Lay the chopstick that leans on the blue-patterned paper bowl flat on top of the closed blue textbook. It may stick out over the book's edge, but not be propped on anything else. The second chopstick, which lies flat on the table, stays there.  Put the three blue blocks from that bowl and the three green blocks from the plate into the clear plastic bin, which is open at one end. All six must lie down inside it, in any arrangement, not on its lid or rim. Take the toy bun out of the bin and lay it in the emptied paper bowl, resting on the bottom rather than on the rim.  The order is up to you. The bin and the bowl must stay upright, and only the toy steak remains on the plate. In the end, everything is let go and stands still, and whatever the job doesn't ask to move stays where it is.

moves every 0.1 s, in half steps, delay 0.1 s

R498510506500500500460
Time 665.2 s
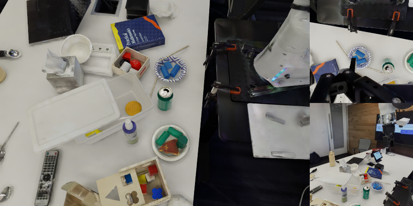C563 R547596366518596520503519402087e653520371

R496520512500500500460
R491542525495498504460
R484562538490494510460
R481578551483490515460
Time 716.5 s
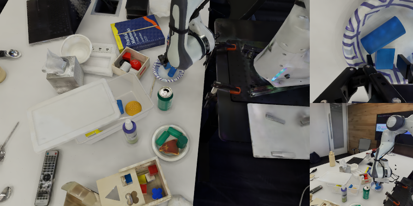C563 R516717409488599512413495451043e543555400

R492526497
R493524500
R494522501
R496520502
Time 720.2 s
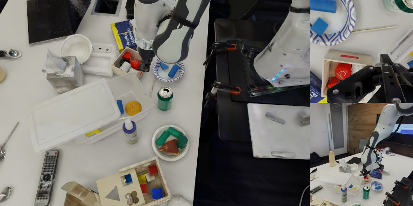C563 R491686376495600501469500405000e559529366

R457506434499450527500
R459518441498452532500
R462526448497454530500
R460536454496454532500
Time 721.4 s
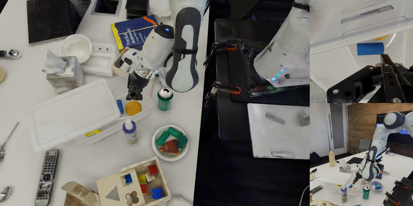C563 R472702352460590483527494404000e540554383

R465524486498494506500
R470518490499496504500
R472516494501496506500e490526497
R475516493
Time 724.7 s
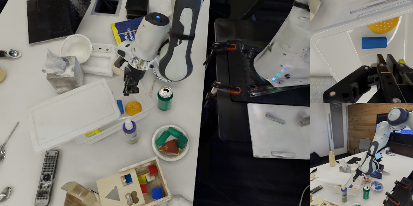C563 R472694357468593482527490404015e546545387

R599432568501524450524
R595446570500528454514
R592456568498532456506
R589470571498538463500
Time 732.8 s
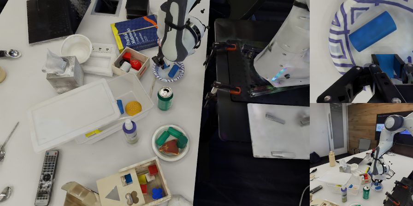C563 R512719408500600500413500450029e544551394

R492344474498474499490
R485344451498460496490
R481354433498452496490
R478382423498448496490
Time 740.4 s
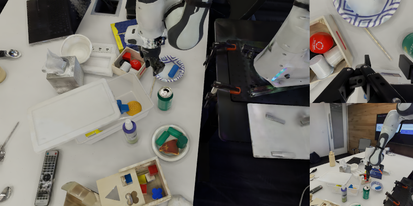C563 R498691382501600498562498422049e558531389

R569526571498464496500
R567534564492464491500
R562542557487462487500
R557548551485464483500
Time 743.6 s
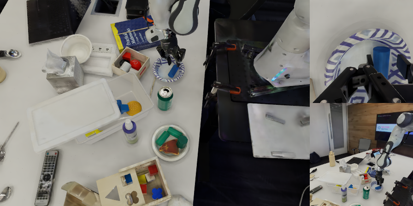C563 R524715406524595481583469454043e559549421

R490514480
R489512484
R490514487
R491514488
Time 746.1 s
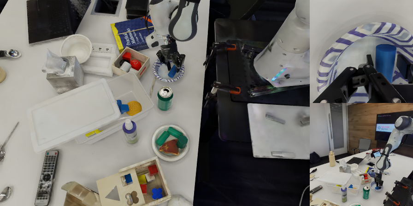C563 R523720402523595478584469455042e556554422

R500498500500500500460
R500498500500500500469
R500498500500500500471
R500498500500500500471
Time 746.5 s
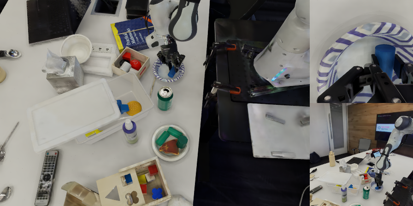C563 R523720402523595478584469455028e556554422

R500498500500500500471
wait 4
R500486500
R500474500
R500446500
R500420500
R486388482506506505490
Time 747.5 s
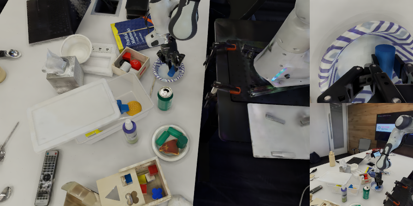C563 R522717402522595478584470455028e557552421

R473364467513510510490
R459362448525516517490
R447370437533522523490
R438380423537528524490
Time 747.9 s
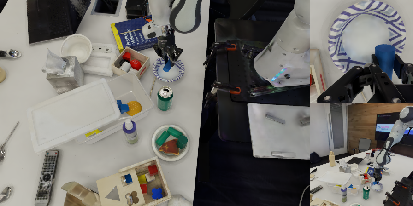C563 R516702398514597483583479449028e562539413

R430386416539532525490
R430408424528530516490
R430426434517528511490
R435446447509526504490
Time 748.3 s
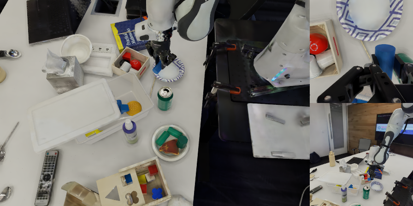C563 R504687383502600497577497437028e564527393

R435472460501528506490
R428490460494526508490
R422502450491526511490
R415520443485526519490
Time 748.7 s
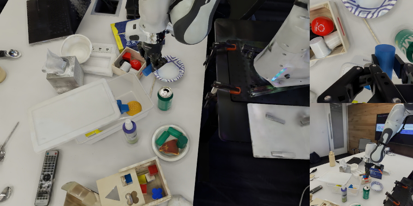C563 R495680376496600498570502428028e565525387

R412536437482526524490
R413552439478524529490
R415564443477524530490
R417572451478524531490
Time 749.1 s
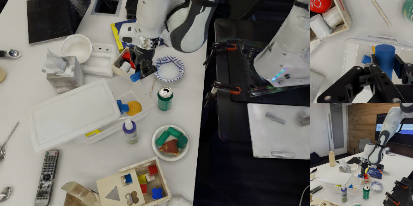C563 R484681368481598491561505421028e560530387

R417578454480524533490
R420588456484520528490
R423594459485518523490
R427594464487516520490
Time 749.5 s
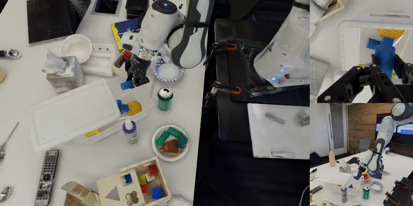C563 R475689362464592485553507415028e549540386

R439576474491514515490
R447570480493510510490
R455562483495506504490
R457554484496504502490
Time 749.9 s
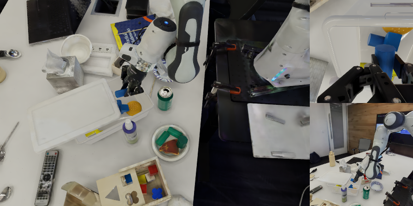C563 R468700358456588483548507413028e541553384

R461550488
R470540490
R476538489
R477536490
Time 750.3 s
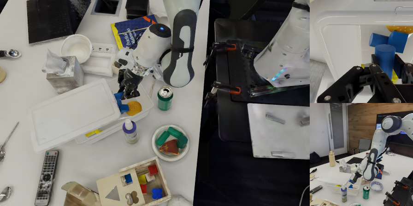C563 R465703357455588483548507412028e539558384

R479536491
R482532491
R482534491
R482534491
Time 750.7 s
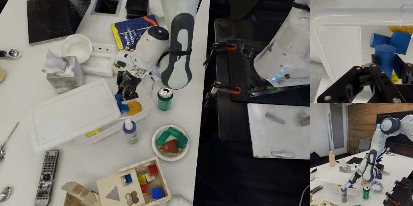C563 R463705357455588483548507412028e537560383

R483532492
R485528493
R488526493
R489522494
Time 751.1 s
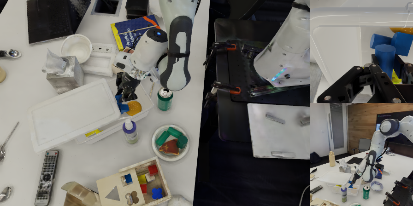C563 R462707356455588483548507412028e537562383

R491520496
R492518494
R492518494
R492518494
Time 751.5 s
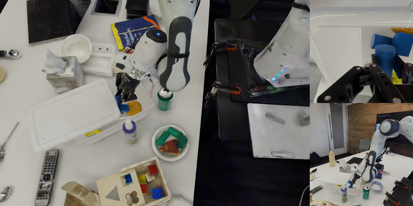C563 R462708356455588483547507412028e536563383

R494514495
R497508498
hold
hold
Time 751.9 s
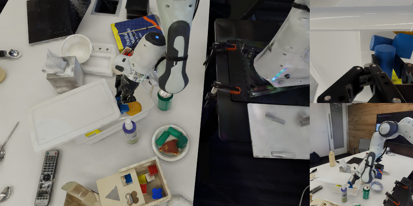C563 R461710355455588483546506412028e536565382

hold
R503498500
R504498501
R504498501
R503496500
R503496500
R503496500
R502496501
R502496501500500500514
R502496501500500500512
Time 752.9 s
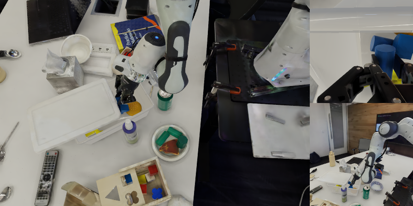C563 R461710355455588483546506412028e535565382

R502494501500500500512
R503494502500500500506
R509486504
R516478505
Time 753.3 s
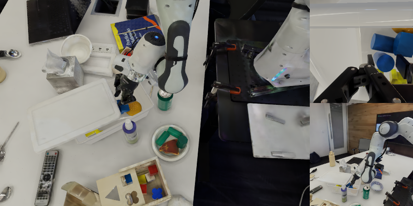C563 R461710355455588483546506412040e536564382

R531456509500500493500
R543436513504498485500
R545440510508498473500
R542446507511496463500
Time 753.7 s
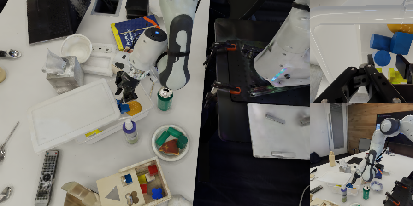C563 R464705357460590484547505412040e539557382

R537460501512496459500
R532472494510496460500
R527482488510498465500
R519494485507500468540
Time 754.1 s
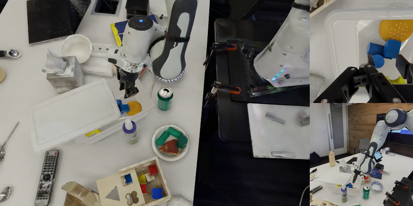C563 R469699359479597489550501413040e544548381

R515500484506500469540
R505504486503500480540
R497506488500502490536
R493508490498502496527
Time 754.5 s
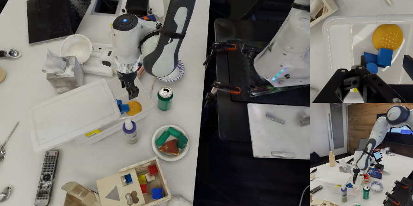C563 R472698358493600493551498414065e545545379

R494508488498502499518
R493508487498502499509
R491508488
R491508488
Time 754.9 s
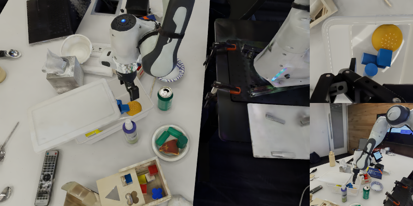C563 R472698358494600493550497413087e545545378

R493508492
R495510496
R497510500
R498508503
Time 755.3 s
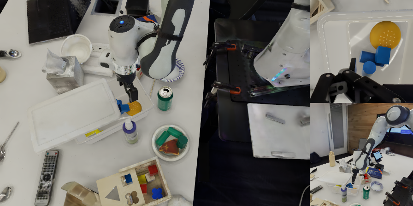C563 R472698356494600493549497413087e545545377

R498504503
hold
hold
hold
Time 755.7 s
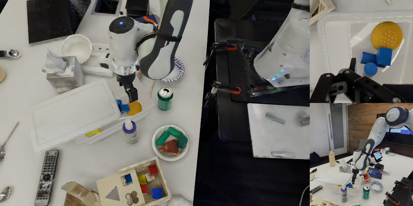C563 R471699357494600493549497413087e544546377

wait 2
R513516493500500493500
R524534485502500484500
R526562482502500484500
R519578479503500487500
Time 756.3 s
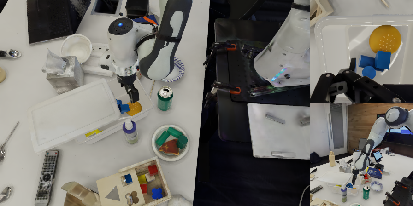C563 R474701356498600493550495413087e544547377

R511584483502502491500
R506578489503502492500
R499566494
R495554496
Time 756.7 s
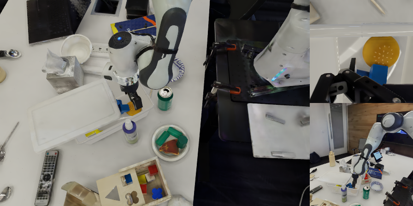C563 R477712354503600494551493414087e540554375

R492542497
R492534497
R491524498
R491520498
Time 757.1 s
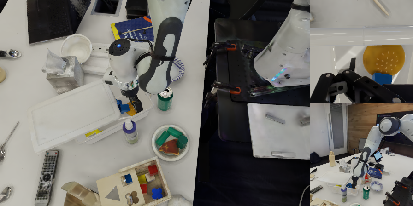C563 R477718354505600494551492414087e537559375

R492520497
R494520498
R494522498
R494522498
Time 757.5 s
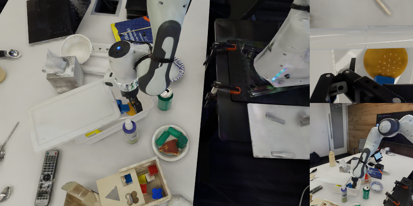C563 R477720354505600494551492414087e536561374

R492516497502504504500
R492512497502504504500
R492508497502504504500
R492504497502504504500
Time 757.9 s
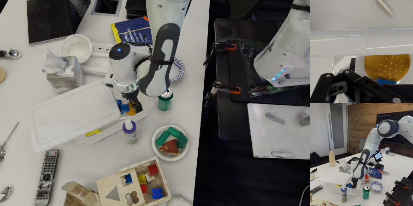C563 R477722354505600494551492414087e536563374

R494504498502504504500
R494504498500504503500
R497504498
R498504499
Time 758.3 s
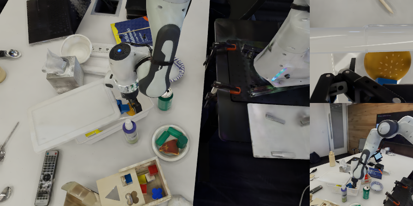C563 R476722353504600494550493414087e536563374

hold
hold
hold
hold
